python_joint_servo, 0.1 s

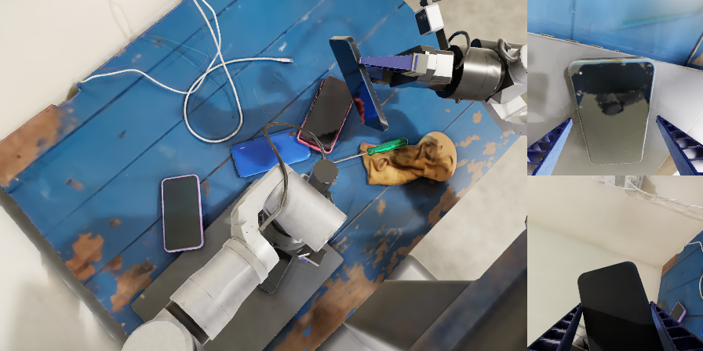R joints 6 -18 -16 -104 -122 59 -111, 393 -183 270, 73 66 19, 34 -10 -93, 80. L joints -70 38 -80 -104 66 84 78, 279 90 45, -3 7 -100, -96 -28 0, 103. Camera 249 159 907, 17 -16 -97, -69 -72 0
right.servo_j([0.101, -0.311, -0.276, -1.818, -2.124, 1.026, -1.940])
right.gripper.move(0.080)
left.servo_j([-1.227, 0.664, -1.391, -1.822, 1.149, 1.462, 1.362])
left.gripper.move(0.103)

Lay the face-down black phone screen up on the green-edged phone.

right.gripper.move(0.039)
left.servo_j([-1.260, 0.690, -1.356, -1.873, 1.196, 1.500, 1.345])
